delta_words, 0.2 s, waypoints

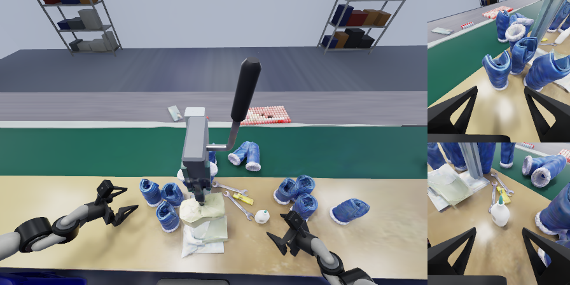R 222 667 168, -56 58 59, 72 0 69, 88. L -327 603 247, 61 55 57, 69 0 -73, 89. Camera 739, -1 76 65, 100 2 0

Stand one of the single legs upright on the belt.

R right 0 tipaway 0 open 2 L right 26 down 32 away 25 tipnear 1 cw 1 tipleft 1
